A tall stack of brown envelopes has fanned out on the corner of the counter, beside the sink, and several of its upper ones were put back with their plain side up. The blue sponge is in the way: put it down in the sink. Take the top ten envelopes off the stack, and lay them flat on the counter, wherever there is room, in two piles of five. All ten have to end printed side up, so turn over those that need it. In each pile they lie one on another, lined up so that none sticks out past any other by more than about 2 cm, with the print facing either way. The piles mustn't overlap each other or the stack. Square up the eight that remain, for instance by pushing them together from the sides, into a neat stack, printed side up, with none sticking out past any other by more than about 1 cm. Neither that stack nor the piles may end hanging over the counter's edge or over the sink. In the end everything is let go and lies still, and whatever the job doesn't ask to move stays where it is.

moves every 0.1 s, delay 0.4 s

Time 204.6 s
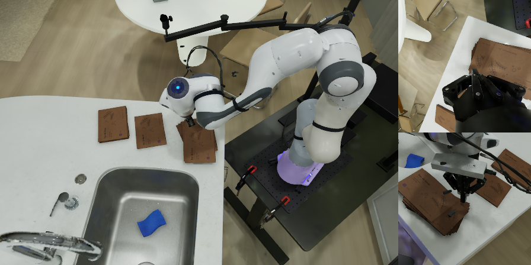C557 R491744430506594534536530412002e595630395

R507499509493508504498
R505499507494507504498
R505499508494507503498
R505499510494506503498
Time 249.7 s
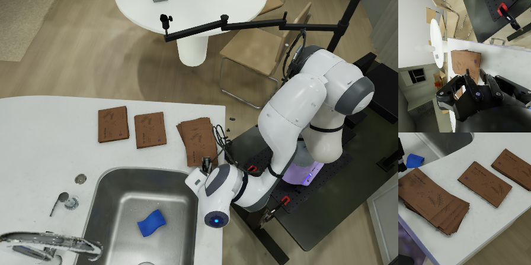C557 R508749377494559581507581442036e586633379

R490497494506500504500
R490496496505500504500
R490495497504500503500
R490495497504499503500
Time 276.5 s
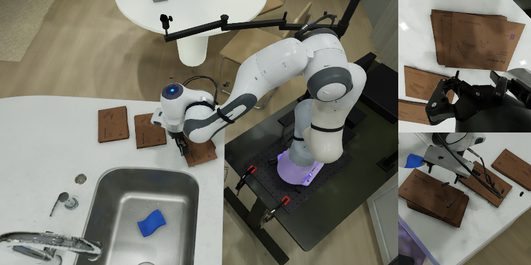C557 R480755398500600500546500411088e585632393

R494501501
R496500503
R497499503
R498499503
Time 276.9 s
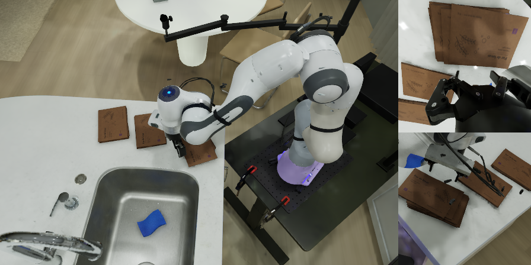C557 R478756396500600500546500411088e583633392

R498499503
R499500503
R499500503
R500500503
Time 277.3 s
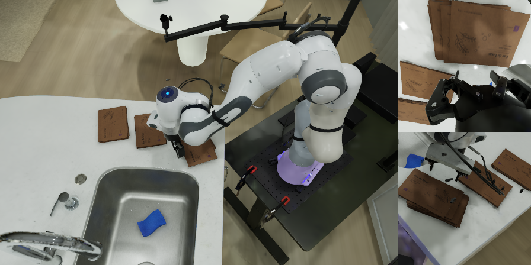C557 R477756396500600500546500411088e582634392

R500500503
R500500503
R500500503
R500500502
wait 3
R502509500
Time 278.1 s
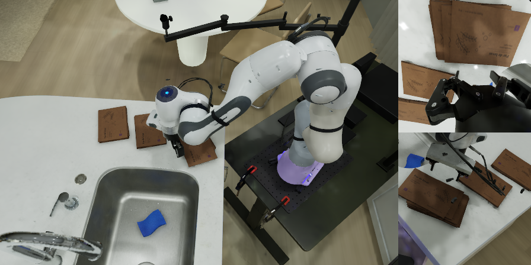C557 R477756397500600500546500411088e581634392

R503516500
R503517500
R503518500
R502517500
R505512500
R507508501499500503500
R507504501499500503500
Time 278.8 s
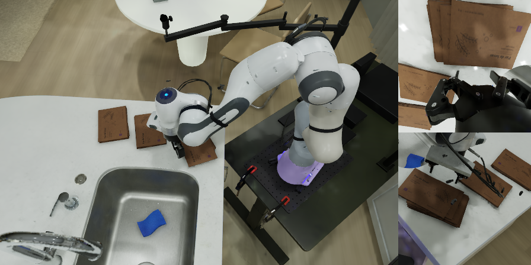C557 R478759397503600500546499411088e580634392

R508501501499500504500
R509499501499499504500
R509498500499499504500
R512498500499499503500
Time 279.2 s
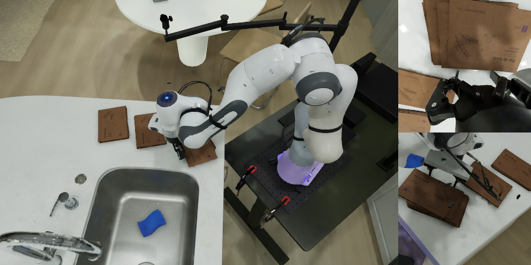C557 R479763397503600501545499411088e578635392

R514497501499499503500
R513497500499499503500
R511497500500499503500
R508497500500499503500
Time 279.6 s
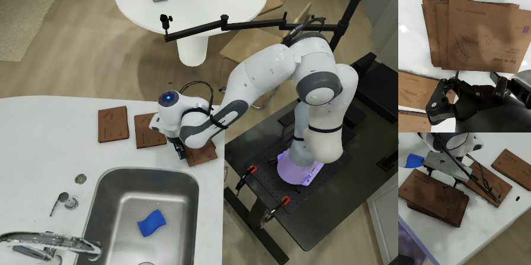C557 R479763398503600501545499411088e579635392

R506497500500499503500
R506497500500499503500
R505497500500499503500
R505497500500499503500
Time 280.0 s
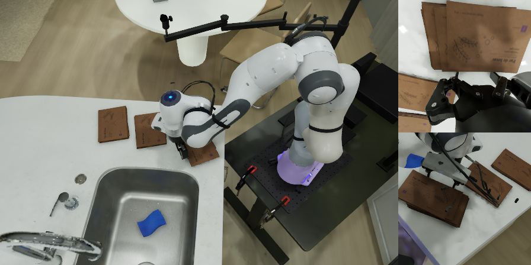C557 R481763398503600500545499411088e580634392

R504497500
R503498500
hold
hold
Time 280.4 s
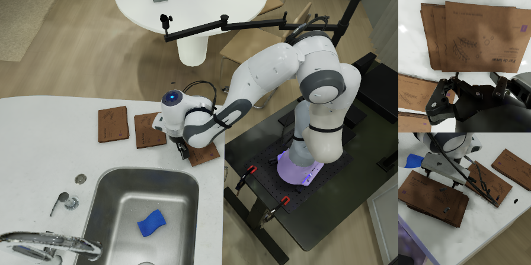C557 R482763398502600500545499411088e581634392

R498501502
R498501502
R498501501
R498501501
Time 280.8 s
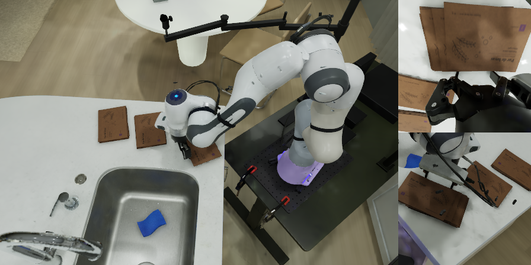C557 R483762398500600500545500411088e584633393

R498501501
R498501501
R498501501
R496490500
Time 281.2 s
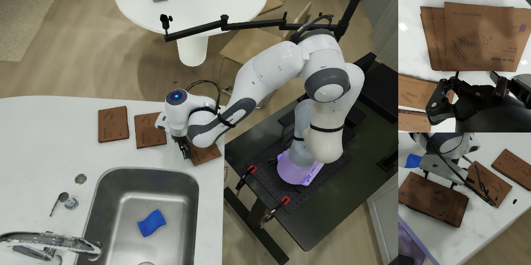C557 R483762398500600500546500411088e584633393

R494478498
R500474494500492500500
R510474490500484499500
R519480486500478498500
R525487482499475498500
R529493481499473498500
R531496481499472498500
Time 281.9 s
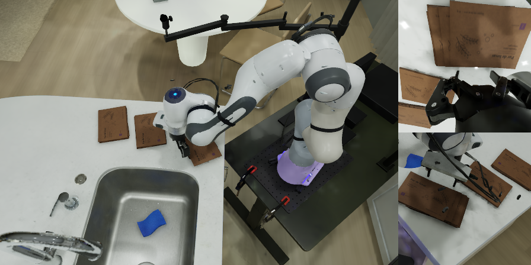C557 R481758398499600501549501413088e585633393

R531497481500472498500
R531496481500472499500
R530495481499472499500
R530495481499472499500
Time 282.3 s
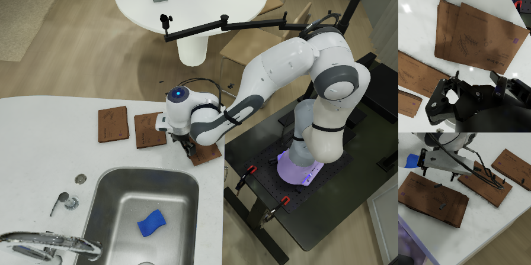C557 R485755395499600501569501427088e590631393

R529495482499472500500
R529495482499472500500
R528496482499472500500
R528496482499472500500
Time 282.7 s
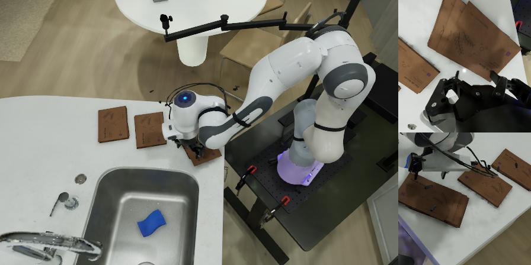C557 R491756391500600501586500449088e594630393

R528496482499472500500
R527496482499472500500
R527495482499472501500
R527495483499472501500
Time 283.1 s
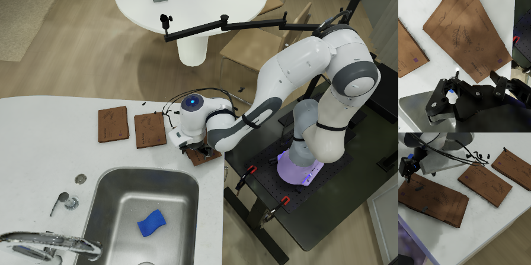C557 R498756387501600501597500476088e600630394

R527495483499472501500
R527496483499472501500
R527496483499472501500
R527497484499472501500
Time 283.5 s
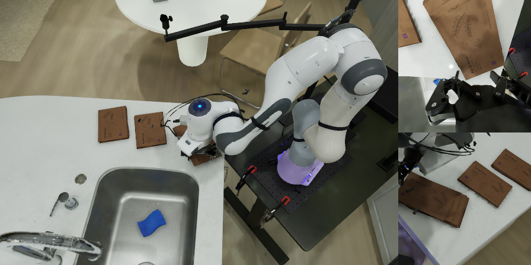C557 R504756383501600501600499504088e605629395

R521503488499480501500
R515508493498487500500
R509511496498493501500
R505511498498496501500
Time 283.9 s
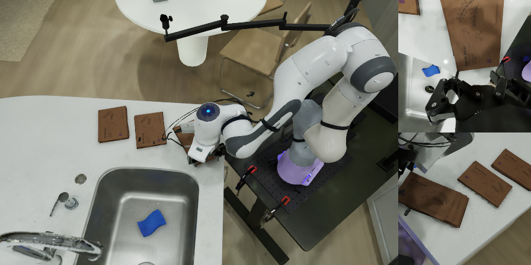C557 R510756379501600502595499532088e610629397

R503509497
R502509497
R500510497
R500511497
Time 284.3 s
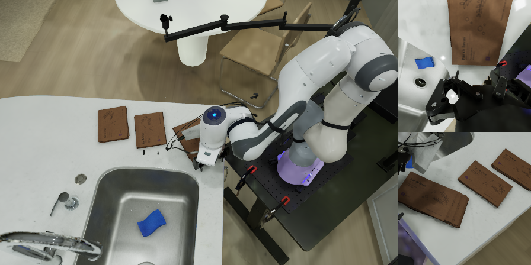C557 R514758378500600501590499544088e612629398

R500512497
R500509497
R500506497
R499504497
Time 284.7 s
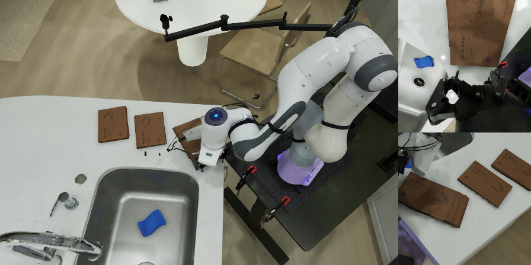C557 R515760378500600501589500545088e612629398

R499502497
R499502496
R500501497
R500501498
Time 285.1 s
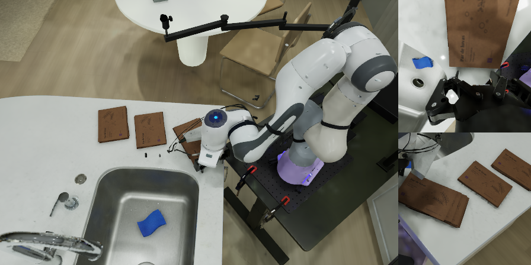C557 R515762378500600501589500546088e610629397

hold
hold
hold
R498500505
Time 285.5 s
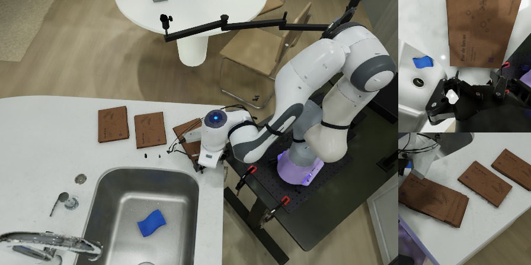C557 R514762377500600500589500546088e609629397

R495500510
R493500515
R490499519
R489499521
R487498522
R487498522
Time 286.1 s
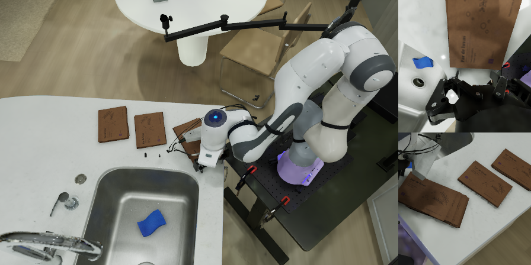C557 R514763378500600500589500546088e609629398

R487498520
R489498517
R490498515
R491498515
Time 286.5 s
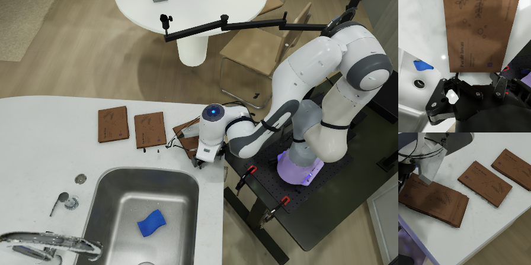C557 R512763383500600499589501546088e608629398

R492498513
R492497513
R492497513
R493497512
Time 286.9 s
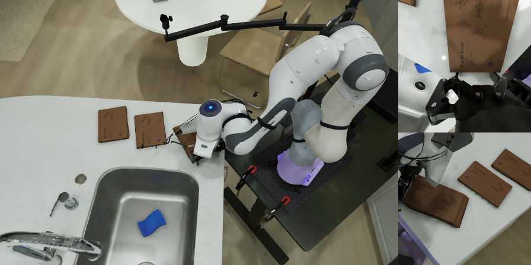C557 R510763387499600499589501546088e607629398

R494497510
R496497508
R497497506
R497498506
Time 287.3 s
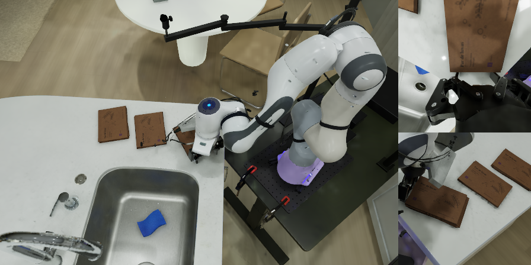C557 R509763389499600499589501546088e606629398

R497498506
R497498505
R499498503
hold
hold
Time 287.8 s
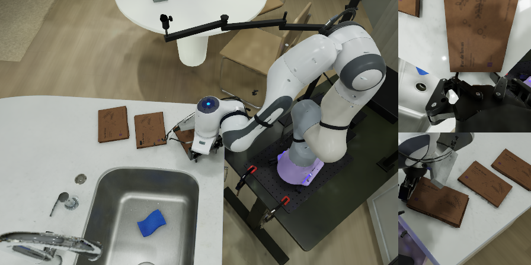C557 R508762390499600499589501546088e605629398

R502499499
hold
hold
hold
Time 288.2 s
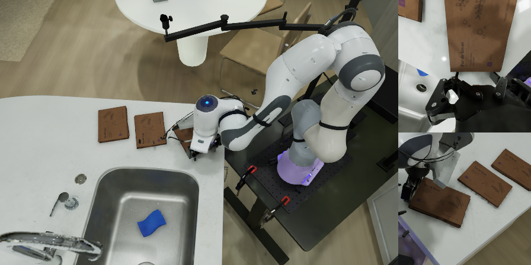C557 R507762391499600500589501546088e605629398

hold
R501495498
R502490496
R502480496
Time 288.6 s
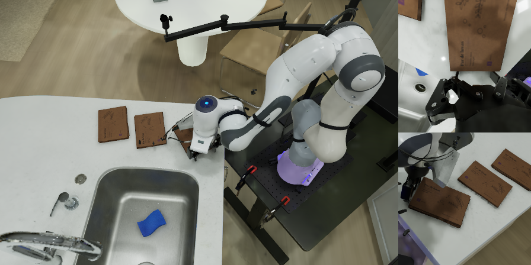C557 R508762391500600500589500546088e605629398

R502471496
R497468502500509501500
R491468508500518501500
R487471512500524501500
R484474514500527501500
R482476514499528501500
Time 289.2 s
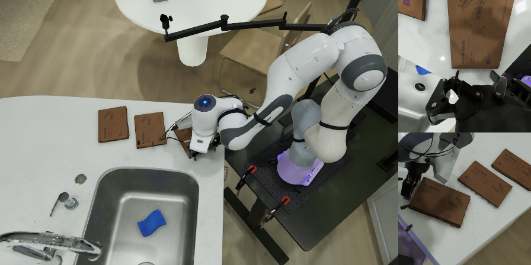C557 R507758391501600501589499546088e606629398

R482477513499529501500
R481479512499529500500
R480480510498530500500
R478481509498530500500
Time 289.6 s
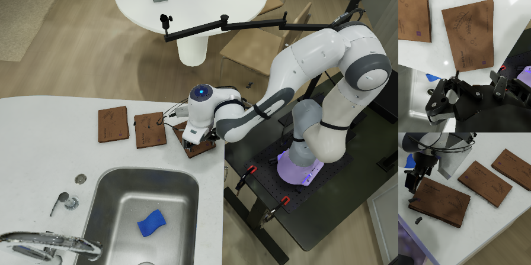C557 R503750395500600501596499526088e609629398

R477482509497530500500
R477482508497530500500
R477482508497530500500
R476482508497530499500
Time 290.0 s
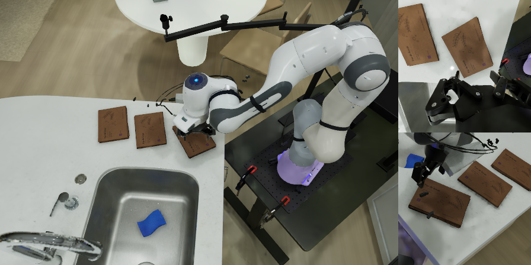C557 R498742400499600503600501499088e609629398

R476482508497530499500
R475482508497530500500
R475482508497530500500
R475482508497529500500
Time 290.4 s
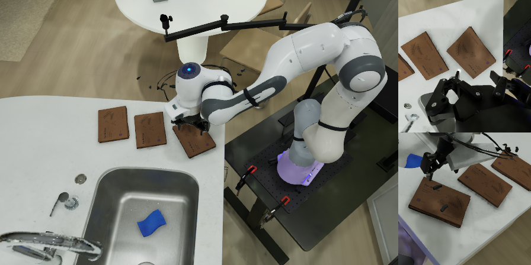C557 R493736405499600503595502470088e606629397

R475482508497529500500
R475482509497530500500
R475482509497530500500
R474482509497530500500
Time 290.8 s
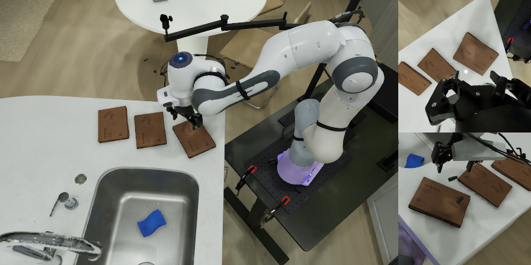C557 R487730410500600503583502445088e602629397

R474482509496530500500
R479488504496521500500
R485495499497513500500
R490500495497507500500
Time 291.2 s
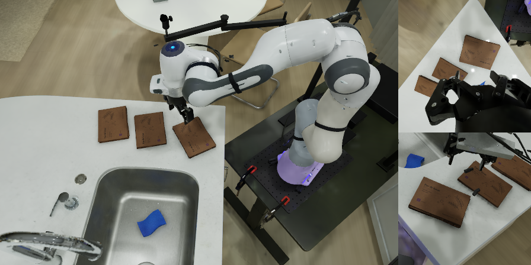C557 R482723415500600503564503423088e598630396

R493503493497504500500
R495503493497503500500
R495502493497502500500
R496502494497502500500
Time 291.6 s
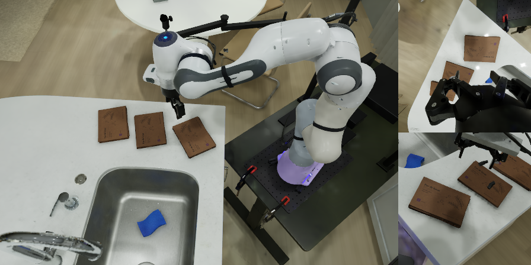C557 R477719418500600503549503413088e594630396

R497501496
R498501498
hold
hold
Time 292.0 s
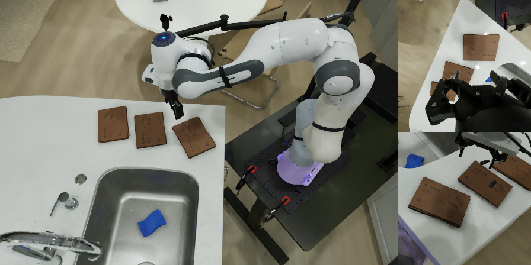C557 R476720417500600501546501411088e593631396

hold
hold
hold
hold
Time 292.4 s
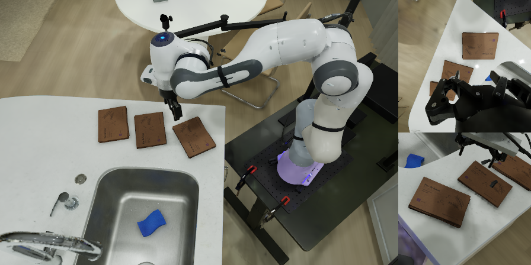C557 R475720416500600500546500411088e592631396

hold
hold
hold
hold
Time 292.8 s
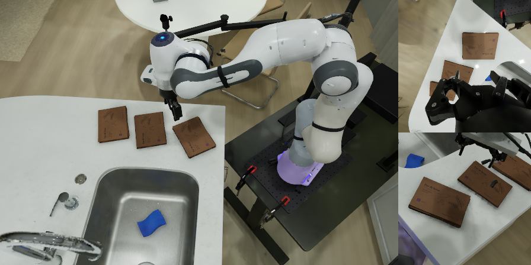C557 R475720416500600500546500411088e592631396

hold
hold
hold
hold
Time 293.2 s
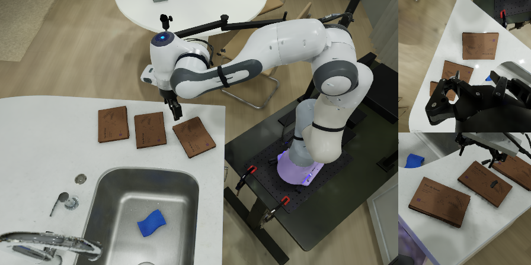C557 R475720417500600500545500411088e592631396

done
